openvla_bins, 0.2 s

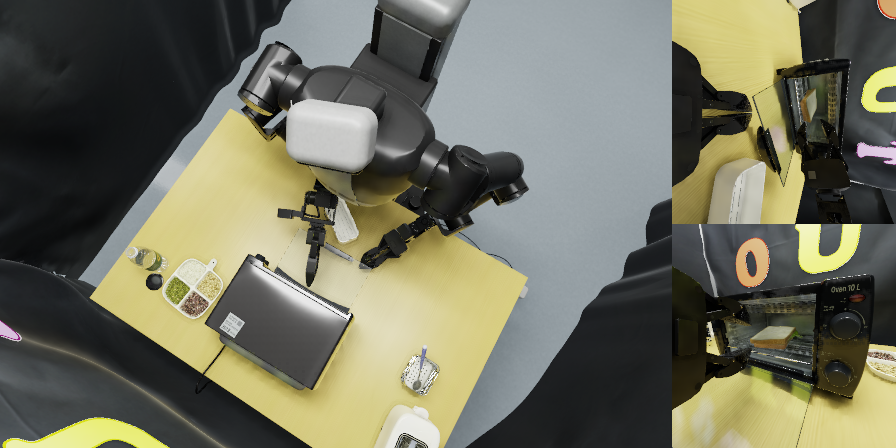R -79 176 1338, -16 99 4, 5 -3 100, 44. L 85 138 1448, -80 56 20, -53 -82 21, 0. Camera 1455, 0 -25 -97

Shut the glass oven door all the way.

136 76 142 131 121 112 124 128 128 128 128 128 128 0
